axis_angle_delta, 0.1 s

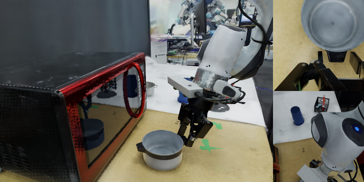R 516 122 54, 21 28 -94, 79 -61 0, 52. Camera 316 577 394, 61 -71 -35, -77 -64 -4

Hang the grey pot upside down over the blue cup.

position: -0.1 0.0 0.1; rotation: -0.42 0.12 0.90 0.5; gripper: 1.2
